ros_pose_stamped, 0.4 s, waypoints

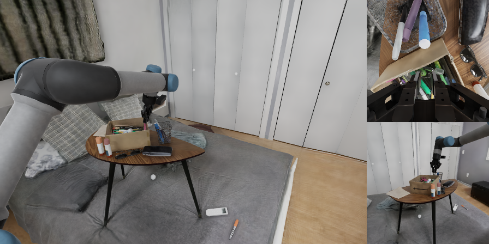R 796 -41 151, 4 26 -97, -100 9 -2, 18. Camera -145 -395 572, 90 14 -41, 14 -99 -2
pose: {position: {x: 0.7960, y: -0.0413, z: 0.1511}, orientation: {x: -0.669, y: 0.732, z: 0.082, w: 0.102}}
gripper: {position: 0.0182}

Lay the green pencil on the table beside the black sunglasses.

pose: {position: {x: 0.7443, y: 0.0935, z: 0.1268}, orientation: {x: -0.817, y: 0.566, z: 0.069, w: -0.084}}
gripper: {position: 0.0181}
